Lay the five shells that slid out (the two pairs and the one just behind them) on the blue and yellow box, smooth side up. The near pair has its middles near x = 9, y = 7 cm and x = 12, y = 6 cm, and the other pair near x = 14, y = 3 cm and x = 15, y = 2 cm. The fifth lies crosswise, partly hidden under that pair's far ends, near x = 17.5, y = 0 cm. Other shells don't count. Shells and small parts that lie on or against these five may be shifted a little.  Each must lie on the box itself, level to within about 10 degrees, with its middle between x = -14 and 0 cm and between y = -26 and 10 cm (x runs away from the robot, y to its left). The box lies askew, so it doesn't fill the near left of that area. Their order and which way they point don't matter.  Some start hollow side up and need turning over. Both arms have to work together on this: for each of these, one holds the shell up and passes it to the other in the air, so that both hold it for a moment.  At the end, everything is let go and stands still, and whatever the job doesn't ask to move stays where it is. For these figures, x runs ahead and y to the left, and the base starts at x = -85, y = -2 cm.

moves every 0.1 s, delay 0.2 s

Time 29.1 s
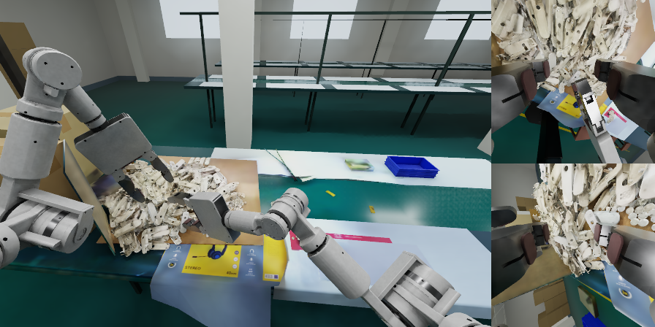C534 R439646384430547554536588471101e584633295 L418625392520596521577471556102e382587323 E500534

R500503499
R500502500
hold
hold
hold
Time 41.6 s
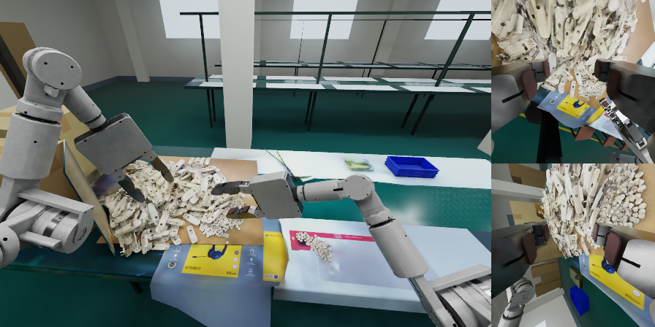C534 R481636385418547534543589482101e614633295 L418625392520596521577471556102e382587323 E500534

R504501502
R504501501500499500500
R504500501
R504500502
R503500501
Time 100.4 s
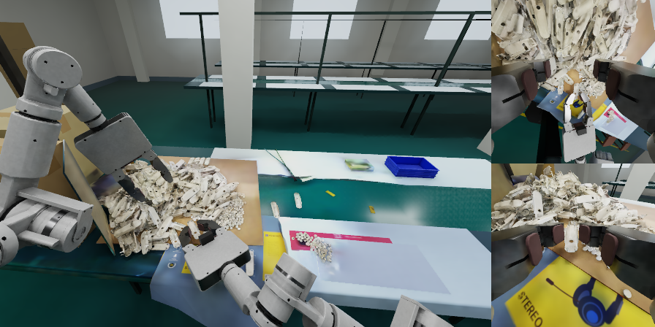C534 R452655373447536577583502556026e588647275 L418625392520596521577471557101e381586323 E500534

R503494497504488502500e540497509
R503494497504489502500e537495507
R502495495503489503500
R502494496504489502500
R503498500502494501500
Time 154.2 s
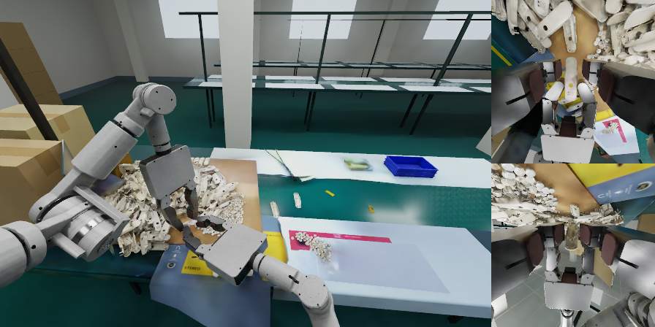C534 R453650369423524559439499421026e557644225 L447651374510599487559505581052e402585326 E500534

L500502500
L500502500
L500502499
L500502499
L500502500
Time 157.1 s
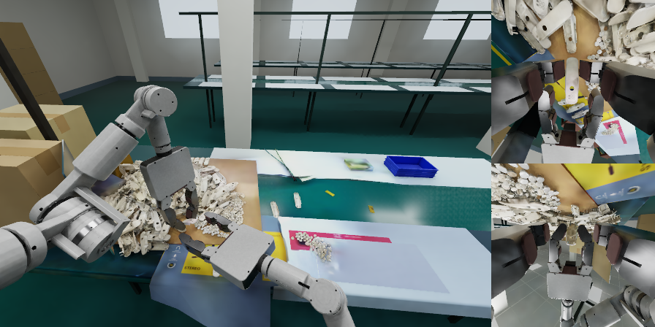C534 R458648366423524559439499421101e571651228 L447652374510599487559505580026e402585325 E500534

R503499497
R503499498
R503499498e514504507
R502499498e516505509
R502499498
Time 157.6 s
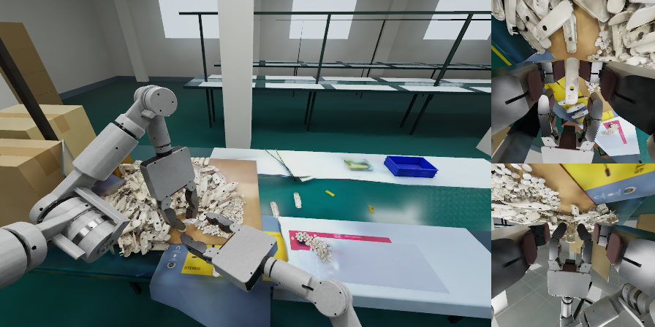C534 R460647364423524559439499421101e577653230 L447652374510599487559505580026e402585325 E500534

R505496497
R507494495
R504496496
R502499499e506501503
Re506501504
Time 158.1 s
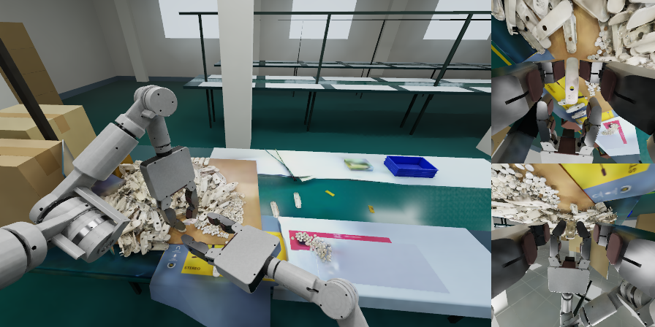C534 R462645363422524559440499420101e581654231 L447652374510599487559505580026e402585325 E500534

hold
hold
hold
R499500500501500499500e499500501
R499500501504498496500e502501507
R499500502508495492500e508502517
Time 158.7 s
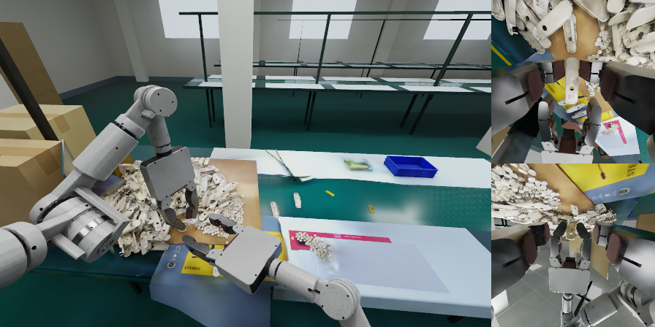C534 R462646362423524559439499420101e583655232 L447652374510599487559505580026e402585325 E500534

R499500504512492489500e512502525
R500501506515490487500e516501531
R503502509518489485500e520500536
R506501512521488483500e523498540
R510501515522487481500e524495544
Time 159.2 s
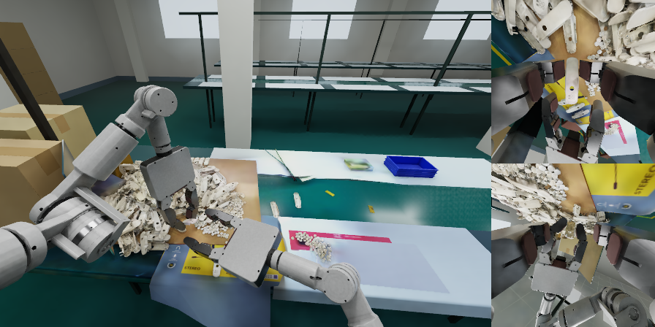C534 R462645364420527553453527416101e589655244 L447652374510599487559505580026e402585325 E500534

R514500517523487480500e525491547
R519497521524487480500e526488546
R522497523523487481500e526484545
R524495525522488482500e526482543
R527493525522488482500e525479541
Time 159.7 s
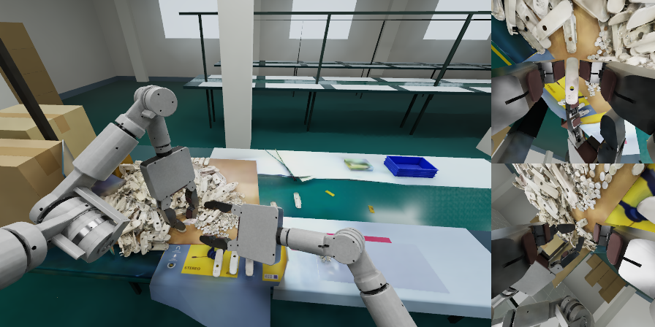C534 R468645372418535546493572431101e602651266 L447652374510599487559505580026e402585325 E500534

R527490524520489483500e523478537
R527489523517491485500e520478532
R525489521515492487500e518480526
R520490518512494490500e515483520
R515491513509495493500e511487514
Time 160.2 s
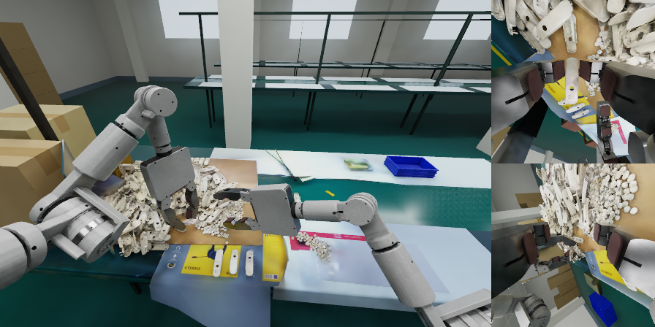C534 R481640383421544543530588464101e614641285 L447652374510599487559505580026e402585325 E500534

R509495507505497496500e507493508
R504498504e503497502
hold
hold
hold
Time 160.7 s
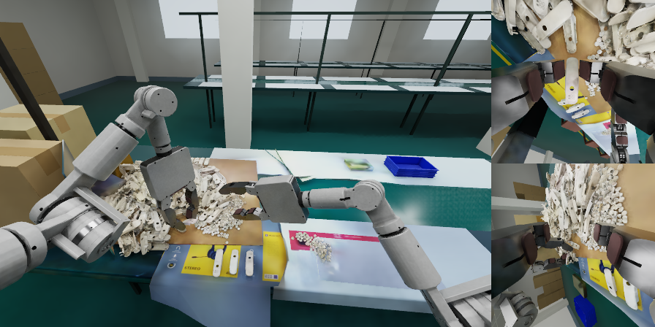C534 R487637387423546543540589476101e618636291 L447652374510599487559505580026e402585325 E500534

hold
L502501499501504500500e500503499
L509501495504514501500e501507499
L517503489507525502500e501511498
L523505481509535502500e502516496
L527508472509541503500e503518495
L529510465508543503500e503517495
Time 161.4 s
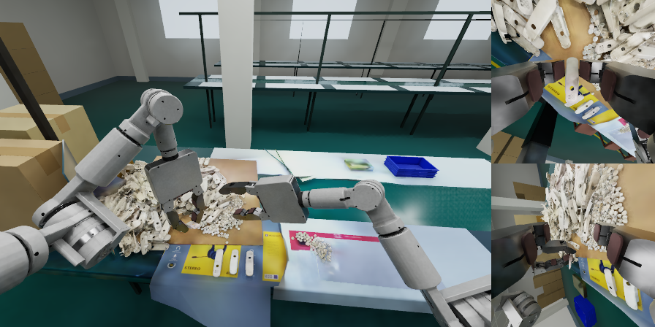C534 R487637387423546543540589476101e618636291 L452653371506600493580500561026e403588325 E500534

L525511462506540503500e503516495
L520510466504532502500e503513496
L512507477502519501500e502508497
L504502491501507500500e501503499
hold
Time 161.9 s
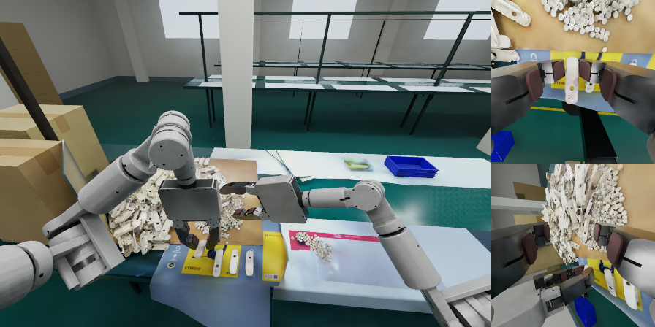C534 R487637387423547543540589476101e618636291 L465658353500600504600500495026e404596323 E500534

hold
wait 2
L500505500499500501500
L500509501
L500510500
L500511499
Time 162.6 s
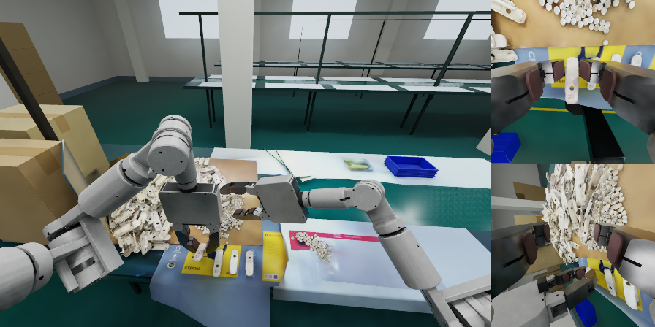C534 R487637387423547543540589476101e618636291 L465660352499600503600501492026e404598322 E500534

L500509500
L499507500
L500505500
L500503500
L500500500500500500510
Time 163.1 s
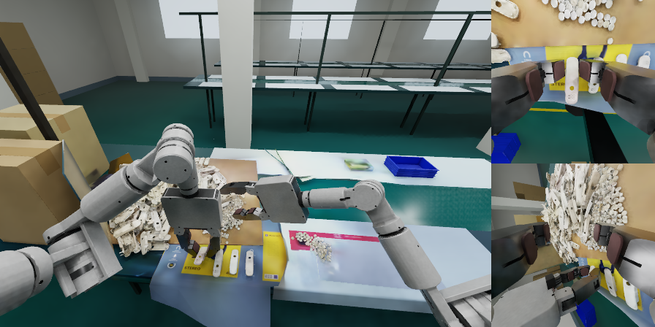C534 R487637387423547543540589476101e618636291 L465664352499600503600501492026e404600321 E500534

L500499500500500500510e504504498
L500499500500500500512e504504498
L501498499500500500512
L500498500500500500506
L500498500500500500507
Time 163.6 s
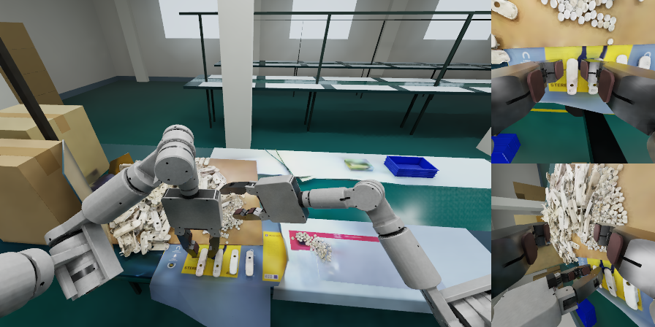C534 R487637387423547543540589476101e618636291 L465665352499600503600501492043e404601321 E500534

L500498500
L500498500
L499494501
L499491501
L500488500500500500510
